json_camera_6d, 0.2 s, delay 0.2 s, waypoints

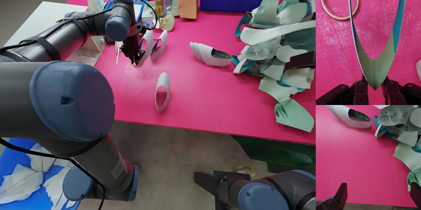R 404 -106 385, 9 -7 99, 100 3 -9, 87. L -127 -238 769, 1 50 86, 92 33 -21, 20. Camera 764, -6 -39 -92
{"right": {"position": [0.404, -0.106, 0.385], "rotation": [0.024, -0.997, -0.077, 0.996, 0.031, -0.089], "gripper": 0.087}, "left": {"position": [-0.127, -0.238, 0.769], "rotation": [0.391, -0.797, 0.461, 0.921, 0.332, -0.206], "gripper": 0.020}}

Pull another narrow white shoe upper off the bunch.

{"right": {"position": [0.404, -0.106, 0.385], "rotation": [0.024, -0.997, -0.077, 0.996, 0.031, -0.089], "gripper": 0.087}, "left": {"position": [-0.195, -0.133, 0.762], "rotation": [0.278, -0.823, 0.495, 0.960, 0.229, -0.158], "gripper": 0.000}}
